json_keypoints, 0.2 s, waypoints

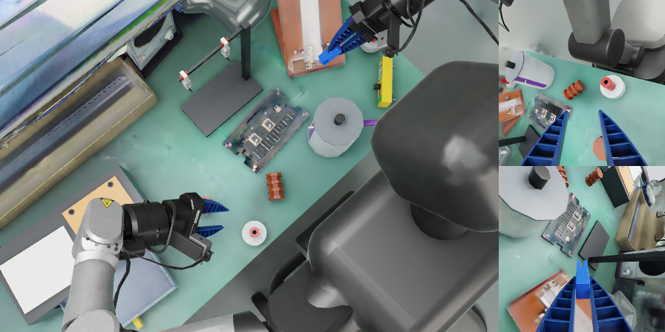R 345 -255 189, 19 75 -64, 60 43 68, 15. L 231 203 176, -41 -64 -65, -42 76 -50, 40. Camera 124 212 1202, 14 -13 -98, -67 -74 0
{"right": {"points": [322.1, -343.9, 265.2, 334.2, -262.1, 176.5, 355.5, -246.9, 200.5]}, "left": {"points": [280.5, 280.0, 254.1, 219.0, 225.6, 161.6, 243.9, 180.0, 191.2]}}

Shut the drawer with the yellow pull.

{"right": {"points": [318.8, -347.8, 263.9, 335.4, -263.0, 180.0, 347.6, -254.5, 193.4]}, "left": {"points": [234.1, 349.3, 221.6, 190.1, 255.7, 153.7, 240.4, 233.2, 179.1]}}
